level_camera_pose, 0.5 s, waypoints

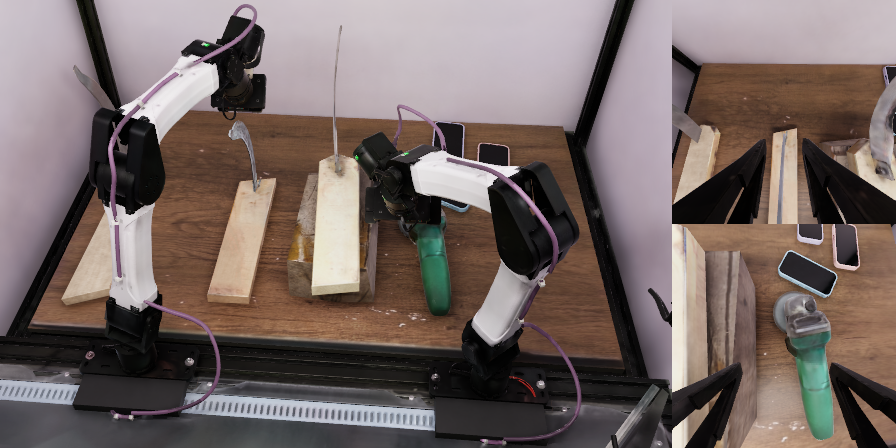R 134 909 951, 17 82 54, 98 -10 -14, 88. L -180 790 1145, 4 76 65, 100 0 -5, 35. Camera 1045, 0 70 71, 100 0 0
R533727488517582554598490486088 L455697536504576565600500495035

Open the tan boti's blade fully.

R540730486501586551600499500088 L455700538504579561600499494036
